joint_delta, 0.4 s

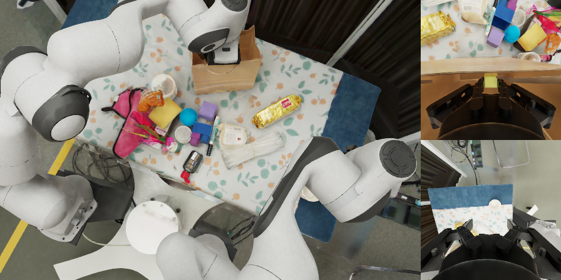R joints -11 -24 -19 -141 -9 118 22, 356 -472 295, 0 0 -100, -100 3 0, 85. L joints -8 32 -22 -94 17 116 70, 586 -28 160, -8 11 -99, -47 87 13, 30. Camera 149 -208 1248, 17 8 -98, 40 -92 -1

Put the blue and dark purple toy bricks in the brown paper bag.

L501493503470501533483515
